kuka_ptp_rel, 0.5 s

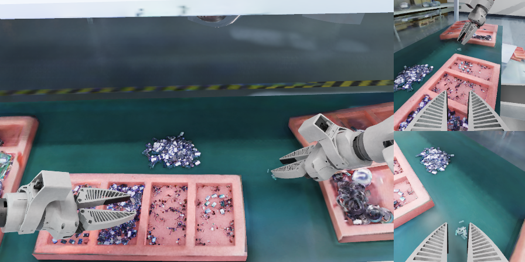R joints -73 -44 -9 -123 -3 -69 65, 525 -176 59, 38 47 -80, 79 -62 2, 37. L joints 126 66 -30 -117 -41 14 -58, 392 202 114, 32 -78 -54, -93 -38 0, 38. Camera 10 46 796, 66 -1 -75, -3 -100 -1

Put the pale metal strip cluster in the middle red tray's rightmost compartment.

R: PTP_REL {A1 2.89, A2 -2.69, A3 -4.33, A4 4.51, A5 6.72, A6 2.92, A7 -4.35}
R: GRIP(38.2)
L: PTP_REL {A1 1.34, A2 0.29, A3 -1.60, A4 2.01, A5 -0.67, A6 -1.73, A7 -1.45}
L: GRIP(39.6)
